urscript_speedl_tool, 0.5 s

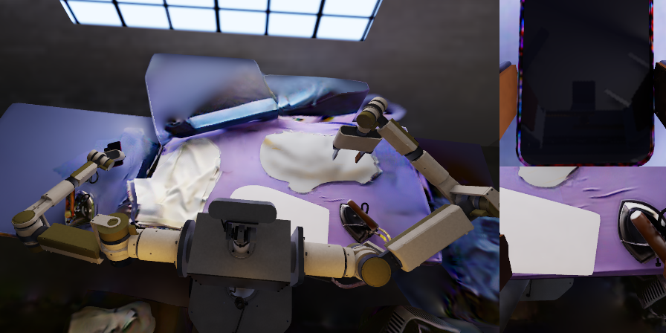R 406 916 562, -1 100 -2, 99 1 -12, 84. L -709 1270 750, -15 88 45, 95 -1 32, 72. Camera 1323, 2 87 49, 100 -2 0

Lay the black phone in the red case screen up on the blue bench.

speedl(in_tool([0.000, 0.000, 0.000, 0.00, 0.00, 0.00]), a=5) # right
rq_move(0) # right
speedl(in_tool([-0.055, 0.003, 0.066, -0.03, -0.01, 0.02]), a=5) # left
rq_move(161) # left
